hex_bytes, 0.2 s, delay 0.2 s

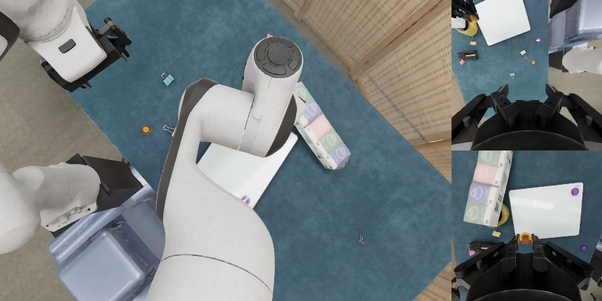R 78 687 171, 1 100 0, -64 1 -77, 27. L -239 509 216, -1 100 1, -79 0 -61, 85. Camera 841, 0 99 11, 100 0 0

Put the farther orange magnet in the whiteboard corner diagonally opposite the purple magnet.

7E07F797A7FE8037E1FFC800800800800800800003
